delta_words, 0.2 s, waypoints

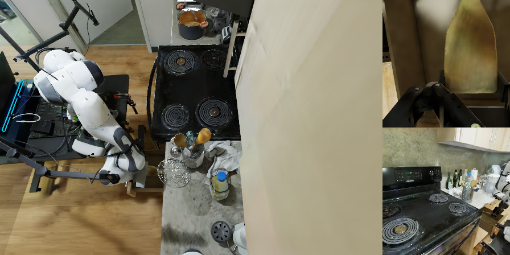R -297 1216 321, 29 90 33, -15 38 -91, 61. Camera 1117, -1 90 44, 100 1 0

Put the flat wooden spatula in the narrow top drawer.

R right 31 down 30 near 13 tipnear 6 cw 8 tipright 6 close 40
